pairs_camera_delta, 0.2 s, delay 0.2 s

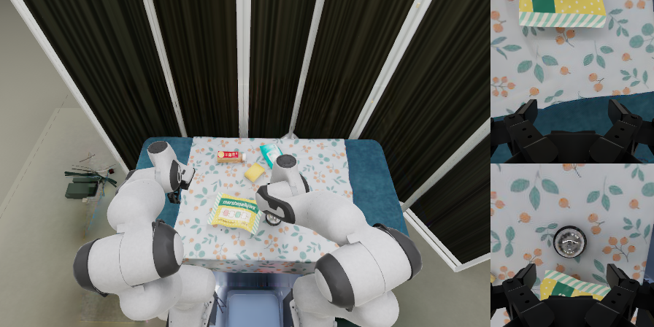R 141 177 1185, 0 57 82, 0 82 -57, 85. L -280 131 1192, 7 58 82, -24 80 -55, 85. Camera 1248, 0 -56 -83

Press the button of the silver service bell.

R: position x=-2 y=-1 z=+4 rotation rx=+0.3 ry=-0.6 rz=+0.3 grip=+1 | L: grip=+1
